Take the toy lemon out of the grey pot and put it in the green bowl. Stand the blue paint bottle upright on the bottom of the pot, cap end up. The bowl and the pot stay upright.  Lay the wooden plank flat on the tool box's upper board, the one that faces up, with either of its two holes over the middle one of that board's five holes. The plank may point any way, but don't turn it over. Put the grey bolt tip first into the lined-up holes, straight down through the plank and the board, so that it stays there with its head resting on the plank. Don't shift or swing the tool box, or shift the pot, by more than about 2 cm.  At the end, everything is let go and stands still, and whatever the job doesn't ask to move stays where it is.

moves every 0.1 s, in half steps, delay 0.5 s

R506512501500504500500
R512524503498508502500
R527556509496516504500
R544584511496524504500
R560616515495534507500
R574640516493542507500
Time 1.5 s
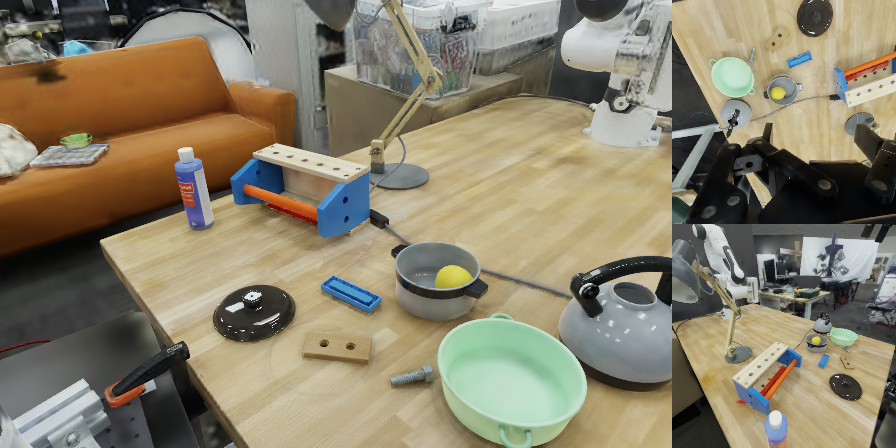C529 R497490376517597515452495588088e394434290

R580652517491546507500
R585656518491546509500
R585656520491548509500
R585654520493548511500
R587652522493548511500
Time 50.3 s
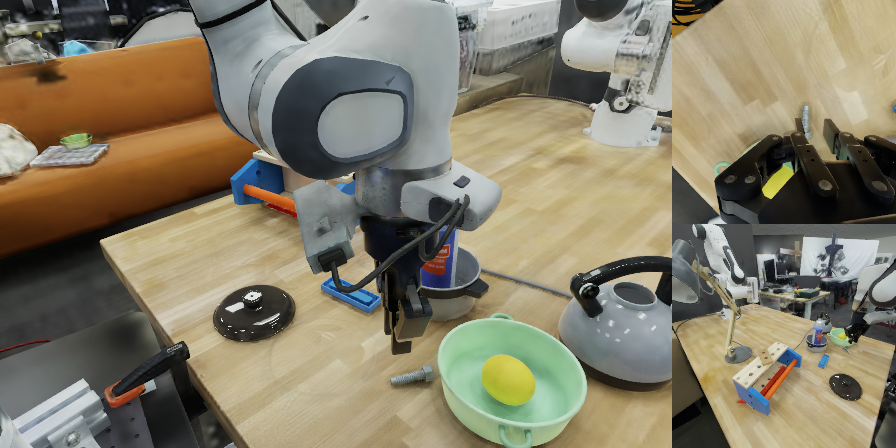C529 R512593348499600498485502599028e449437318

R514506502
R512506501
R510506499
R506504499
R504502500
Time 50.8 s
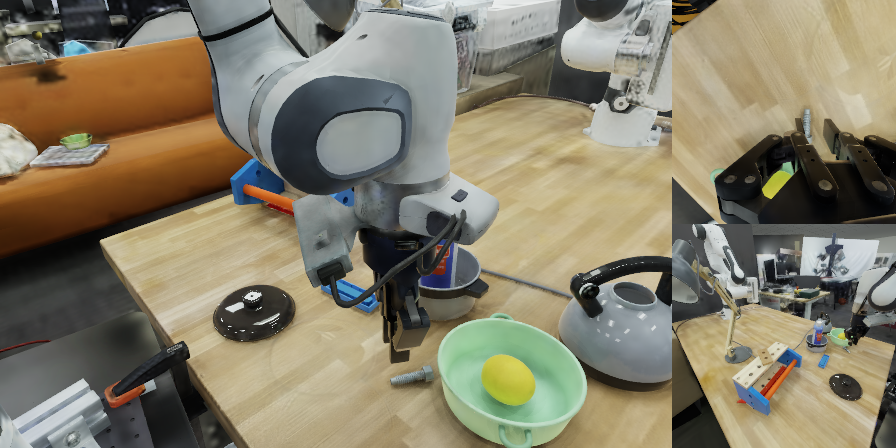C529 R512595349499600498485502599028e451438318

hold
R504498502
hold
hold
hold
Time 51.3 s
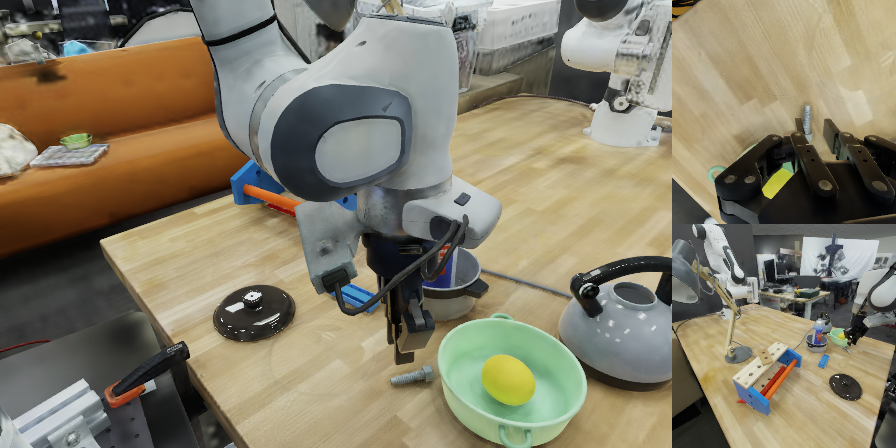C529 R513596349500600499484501599028e452438319

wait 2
R498504498
R498510498
R498520498
R500530500
R502540502
R504544502
R504540504
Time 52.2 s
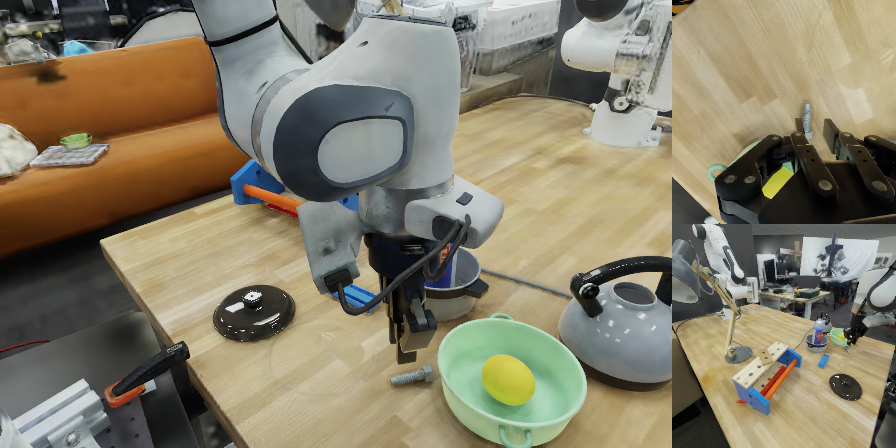C529 R513596349500600500484501599028e453439319

R504534504
R504528504
R502524504
R502518504
R503518506
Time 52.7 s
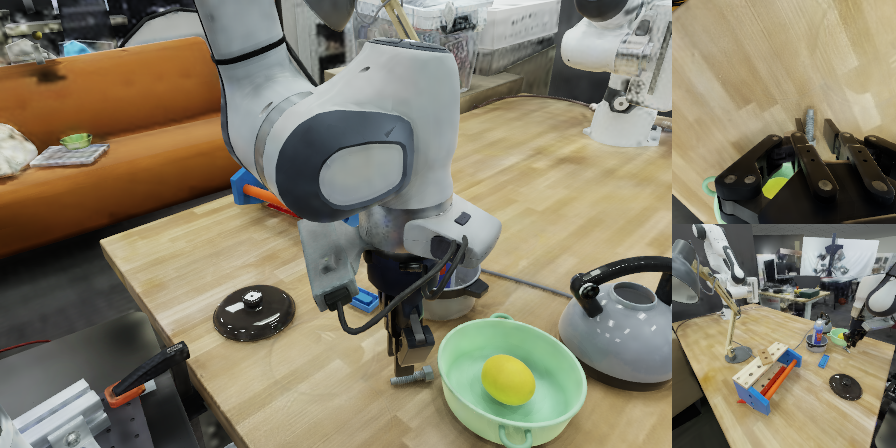C529 R513601348499600499485500599028e457441320

R503516506
R503514506
R501512506
R500506504
R500504504
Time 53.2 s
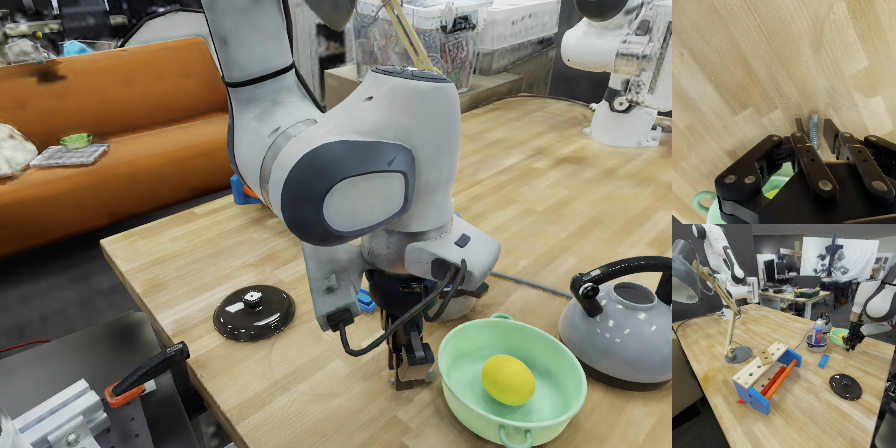C529 R513606348499600500485500599028e462445322

R500500504
R501500506
R501500506
R500500504
hold
